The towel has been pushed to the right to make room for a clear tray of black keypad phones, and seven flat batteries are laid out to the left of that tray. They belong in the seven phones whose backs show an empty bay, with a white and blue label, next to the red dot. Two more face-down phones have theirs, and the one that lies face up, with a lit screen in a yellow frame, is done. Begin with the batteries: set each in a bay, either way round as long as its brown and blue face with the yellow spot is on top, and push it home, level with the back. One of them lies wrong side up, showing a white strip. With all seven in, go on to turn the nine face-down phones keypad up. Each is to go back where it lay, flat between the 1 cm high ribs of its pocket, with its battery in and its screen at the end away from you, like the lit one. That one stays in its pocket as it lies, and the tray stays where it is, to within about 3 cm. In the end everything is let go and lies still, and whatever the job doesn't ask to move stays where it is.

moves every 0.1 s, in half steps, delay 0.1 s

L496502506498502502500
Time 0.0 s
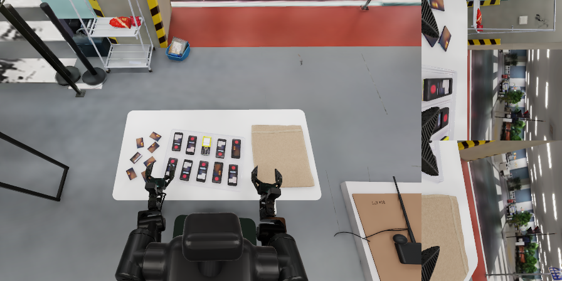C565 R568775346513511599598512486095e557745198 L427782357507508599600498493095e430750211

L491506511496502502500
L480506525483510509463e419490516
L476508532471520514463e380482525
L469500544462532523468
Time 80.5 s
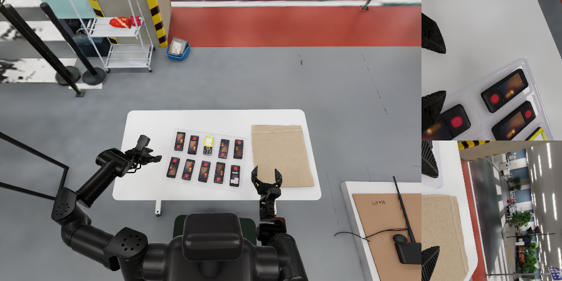C565 R568775346513511599598512486095e557745198 L408795367531585543581500442057e372700268

L355512485496510504500
L369518486498508504500
L381522487498506504500
L421530488
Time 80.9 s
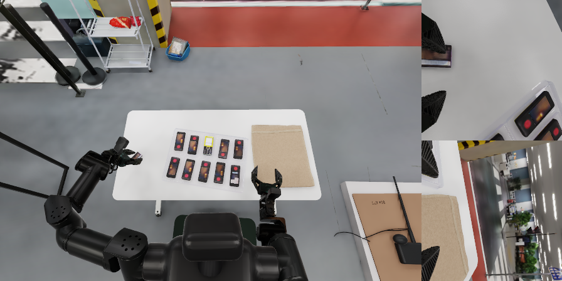C565 R568775346513511599598512486095e557745198 L381798365533586539576500435057e371699266

L454532493498500502500
L488520497
L494508500
hold
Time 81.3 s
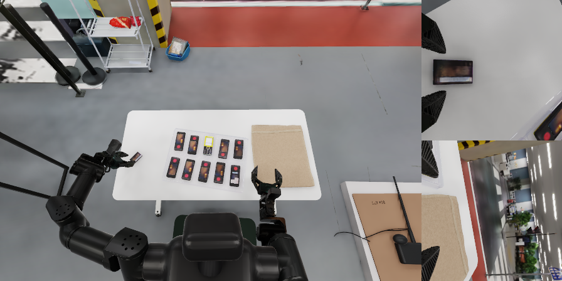C565 R568775346513511599598512486095e557745198 L376802364532587538576500436057e372701267

hold
hold
L502512500
L502524500
L500532498
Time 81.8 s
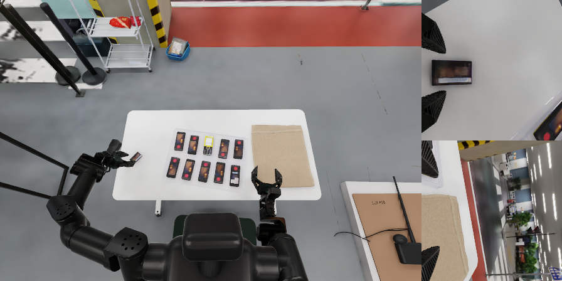C565 R568775346513511599598512486095e557745198 L376804364533586539576500435057e373702268

L500534498
L500524498
L500516496
L500508500500500500493
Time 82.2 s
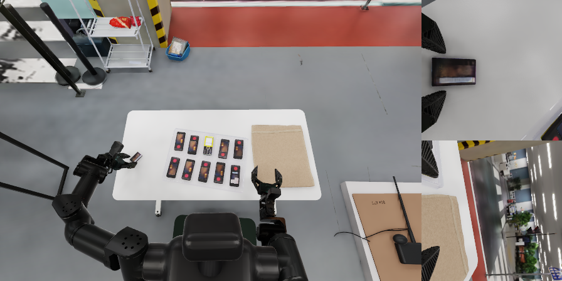C565 R568775346513511599598512486095e557745198 L376808364533586538576500435057e375704270

L500506500500500500493
L500502498500500500481
L500500498500500502484
L500500498500500500489
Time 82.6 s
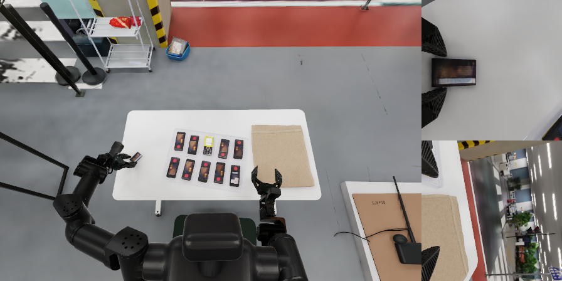C565 R568775346513511599598512486095e557745198 L376809364532586539576500436043e375705270

L502502498500502500493
L500502498500500500493
L500502498498500500494
L500502498498500500504
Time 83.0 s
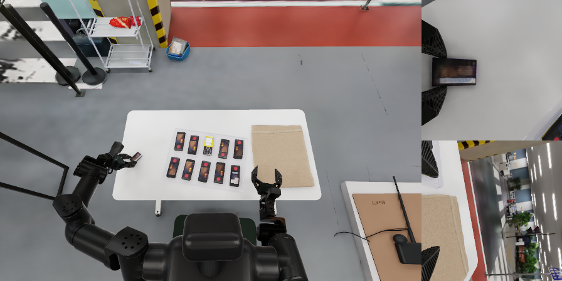C565 R568775346513511599598512486095e557745198 L376809364533586539576500435043e375705270

L500502498500500500490
hold
L500502498500500500504
hold
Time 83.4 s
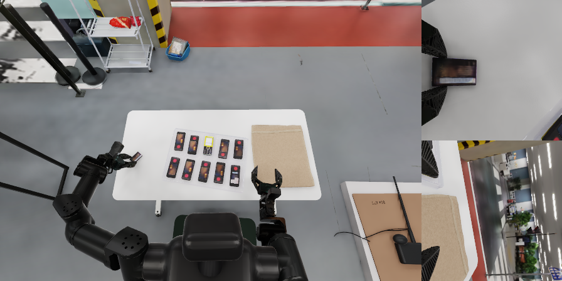C565 R568775346513511599598512486095e557745198 L376809364533586539576500435043e375705270

hold
R490500501495496510468 L502484498
R482500503488490521468 L504468498
R470494504484484531472e562490499 L526434502
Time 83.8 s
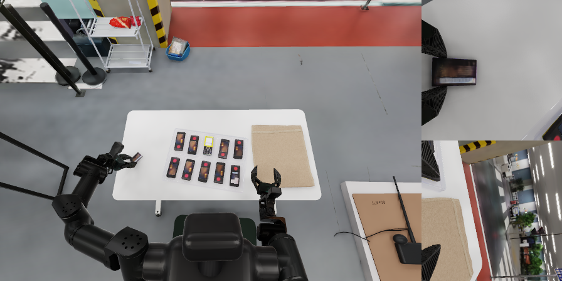C565 R566776346508517598597520488077e560745199 L377807362533587537576499435043e373702268

R462492505481482537485e578490508 L548408507
R439494510479476543500 L585402510501498492500
R433492513476474548500 L610410508495494484500
R431488517474474552500e558510556 L628426505490488473500
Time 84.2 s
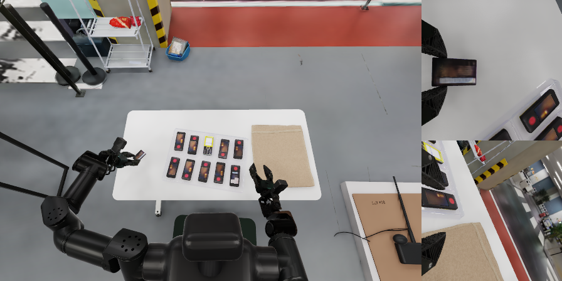C565 R553777347483533593586551497063e571745203 L392792361536587535578492438043e370696266

R432488521472474554500e561510575 L632438508485482465500
R432496521472470556500 L636452506479480456500
R434496523472472558500 L638456508478476450500
R438500528470474558500 L632466506474472446500
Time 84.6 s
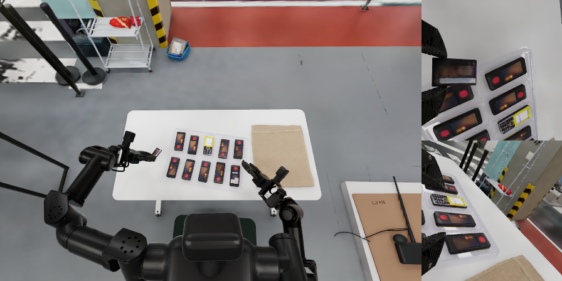C565 R536775350449537577556583498063e579747219 L421782360557577529579458456043e372697270

R434502527470472558500 L632474502470470442500
R432506527470474552500 L631484497466468441500
R430508529472476548500 L631488497466468439500
R426508529477478544500 L633492498468470442500
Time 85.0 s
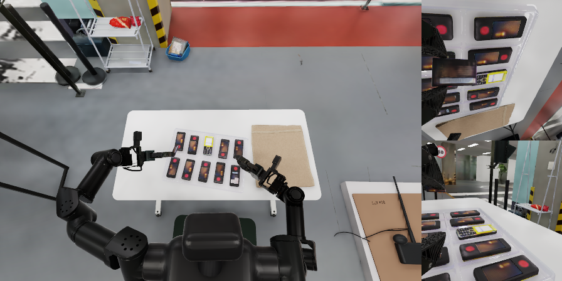C565 R521775354422524558520597486063e580748241 L449776360580552529558419487043e377706273

R426508529477480540500 L631498493468470444500
R428506529484486529500 L633498494470472448500
R432506531489490519500 L637500488471476452500
R442506526493494510500e480488553 L629496489477480458500e545576485
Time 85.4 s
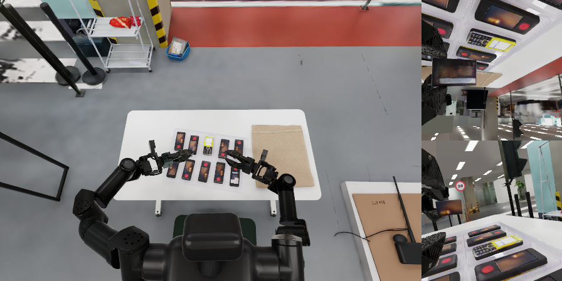C565 R507776360412512547500597475063e576747258 L477775360588527539522404516043e384718272

R452506523e488492533 L619498489479484464500e549574484
R465504513 L585496496486488475500
R473504510 L558498496493494485500
R487502507 L524496506498496494500
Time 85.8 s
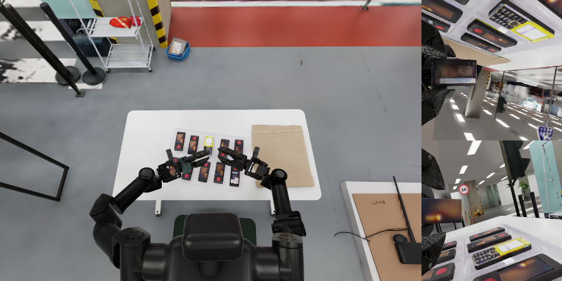C565 R499777363412512546499597474063e573746263 L495776358589515544503404528043e391729271

R496500502 L508494505
L498494506
L498494506
L496496506
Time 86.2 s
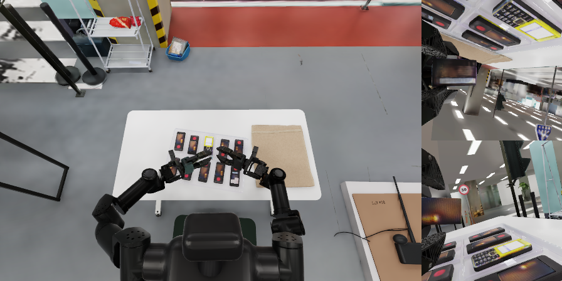C565 R499777364412511546499597474063e573746264 L497776357589514544502404528043e392730271

L495496508
L496498506
L498498504
hold
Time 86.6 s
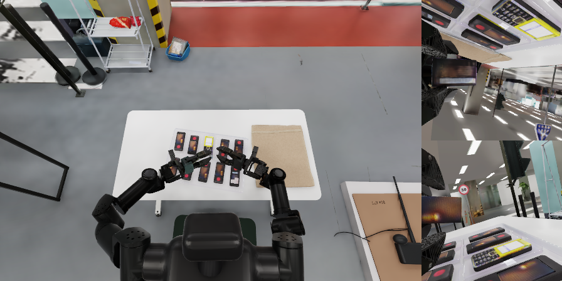C565 R499777364412512546499597474063e573746264 L496775358589514544501404528043e392730271

hold
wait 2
R490498501
R482498503
R478496502
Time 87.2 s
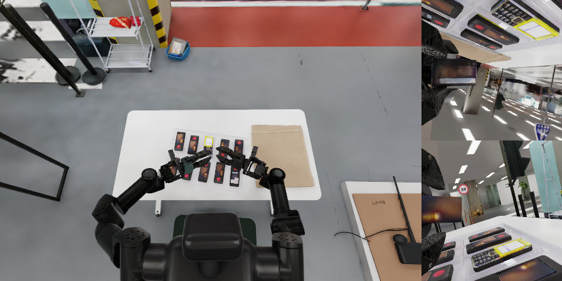C565 R497777364412511546499597474063e572746264 L496775358589514544501404528043e392730271

R478498502
R484498501
R492500499e514494503
R498500500500500500490e518492503
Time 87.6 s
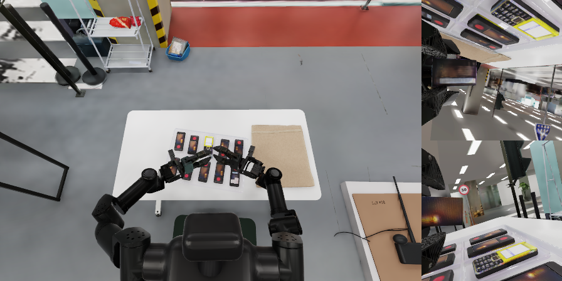C565 R494776365412511546498596474063e571746264 L496775358589514544501404528043e392730271

R498504498500498498490
R498498500502498500476
R504498502502500500481
R504502500500500500487
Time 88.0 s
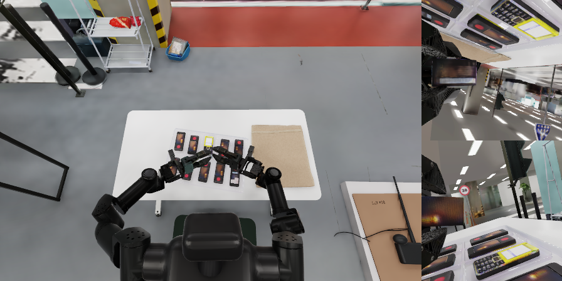C565 R493776364412511545499597474044e572745265 L496775358589514544501404528043e392730271

R502500500500500500494
R502500502500500500494
R502500502500500500494
R502500500500500500504 L500500500500500500519
L500500500500500500519
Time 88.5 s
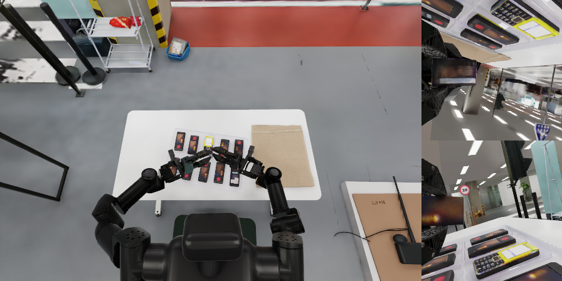C565 R494776364412511545499597474044e572745265 L496775358589514544501404528046e392730271

L500500500500500500515
L500500500500500500506
hold
hold
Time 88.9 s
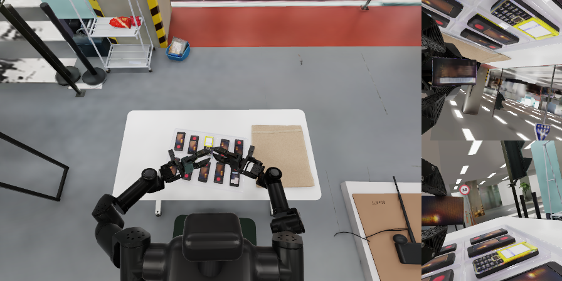C565 R494776364412511545499597474044e573745265 L496775358589514544501404528061e391730270

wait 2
L486498493
L473496486
R502500498 L446500470502500502500
R506500496 L427500457504500502500
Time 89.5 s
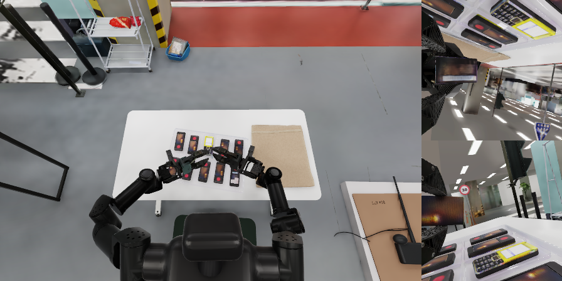C565 R494776364412511545499597474044e573746264 L491773356589513544501403526061e387727267

R513500491501500484500 L420510446523498510500
R519502487502498468500 L426518442543496515500
R528496476503494454500e545498463 L456526447553496518500
R539500467504494442500e553492464 L479530458561494520500
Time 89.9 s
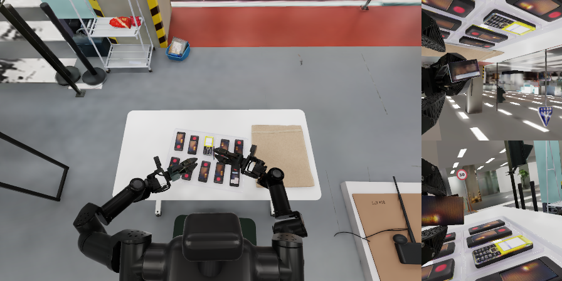C565 R498778362416530544520594474044e577746260 L476775347586508550511401496061e380723259

R548502451507492432500 L498518474551496516500
R553504440505490426500 L505514482537498511500
R561508438506490422500 L505506492520498505500
R563512436508488420500 L503510492
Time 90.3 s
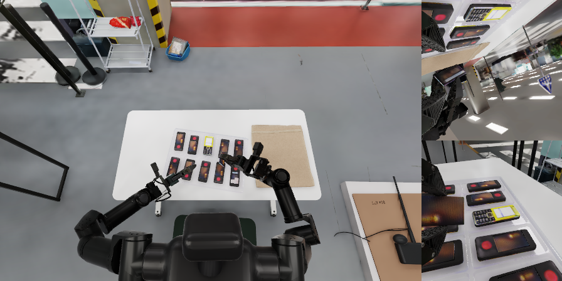C565 R512781351442570541568570478044e586743254 L476777344584499554520408467061e380725254

R561528436506488422500 L502506496
R556536442505490426500 L502504496
R544548451505490434500 L502504496
R533558460504490442500 L502504496
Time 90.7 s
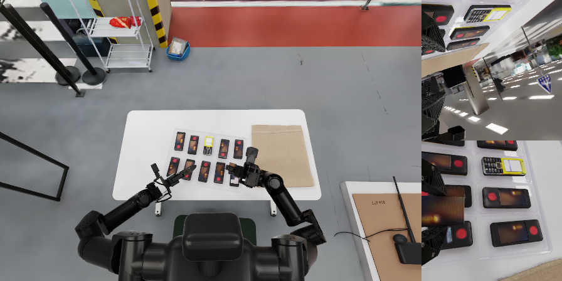C565 R526789340485590542596523485044e589742254 L476777344584500554520408468061e380725254

R518558473501492458500
R505554482500494470500e489502513
R505540492501498484500e499498510
R500530494
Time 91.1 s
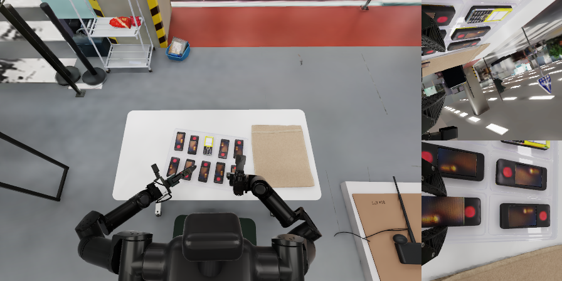C565 R528800336504590543599501489044e587743255 L476778344584500554520408468061e380725254

R504514500
R502508496
hold
hold
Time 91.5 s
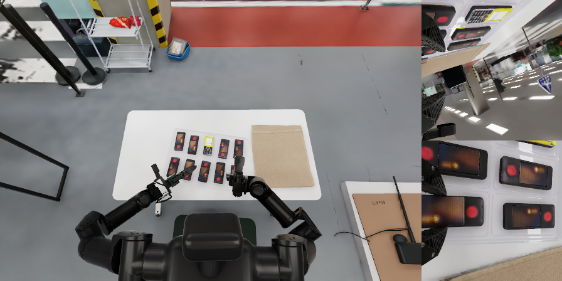C565 R528801336505590543599500489043e587743255 L476778344584500554520408468061e380725254

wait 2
R502508498
R500512498498496500500
R500516496
R502516500
R502512500
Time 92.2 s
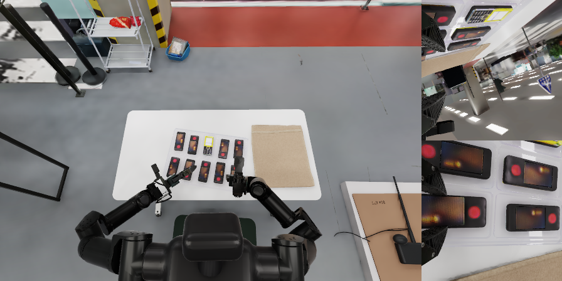C565 R528804336504590543600500491043e587743254 L476778344584500554520408468061e380725254

R500508498
R500504498500498500514
R500502500500498500510e508494505
R502500500500500500508
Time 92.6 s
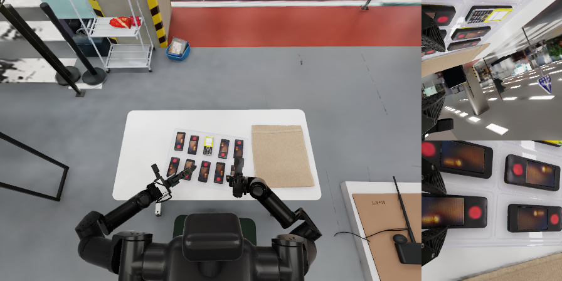C565 R529806335504591542600500491051e588743254 L476778344584500554520408468061e380725254

hold
hold
hold
hold
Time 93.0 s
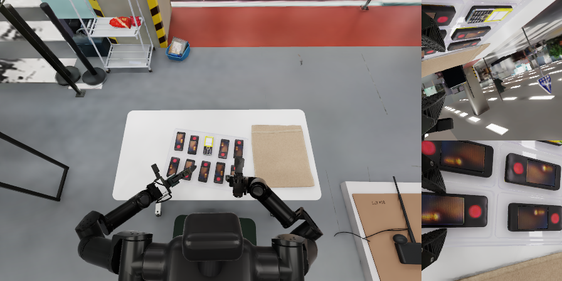C565 R529805335504590542600500491053e588742255 L476778344584500554520408468061e380725254

R498486500
R498472500
R500466496
R501468490
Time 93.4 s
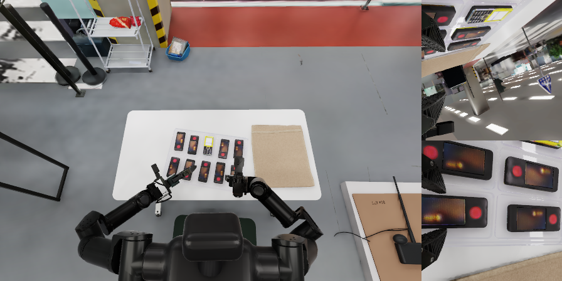C565 R528801335504591542600500491053e588742255 L476778344584500554520408468061e380725254

R499482492502500500465
R500494496500500500465
R502510498500500498473e513490509
R504518500500500498490e514490507
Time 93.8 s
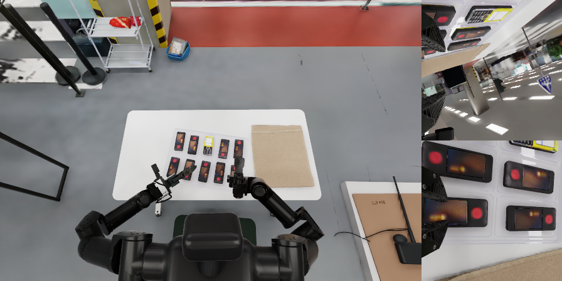C565 R528799334503590543600501491021e589742255 L476778344584500554520408468061e380725254

R504524500
R502524500
R502522498
R500518496
